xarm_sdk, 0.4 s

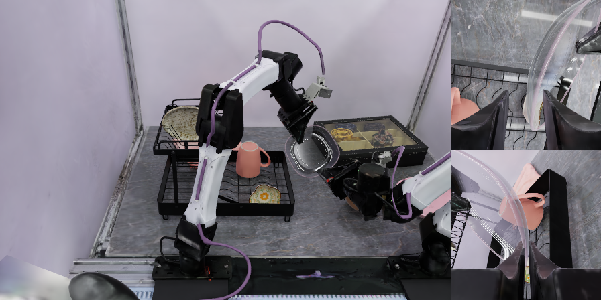R 216 -59 162, 98 21 -6, 6 -50 -86, 4. L 302 6 228, -3 -59 -80, -98 -16 15, 32. Camera -625 226 790, 83 -1 -55, 0 -100 0
right.set_servo_cartesian([215.8, -58.5, 162.3, -93.9, -30.3, -75.8])
right.set_gripper_position(38)
left.set_servo_cartesian([302.5, 6.1, 228.4, 169.4, -35.1, -74.8])
left.set_gripper_position(326)

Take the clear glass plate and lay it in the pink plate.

right.set_servo_cartesian([216.6, -59.5, 162.0, -93.9, -30.0, -76.3])
right.set_gripper_position(0)
left.set_servo_cartesian([301.8, 14.0, 235.8, 168.9, -34.7, -74.5])
left.set_gripper_position(344)
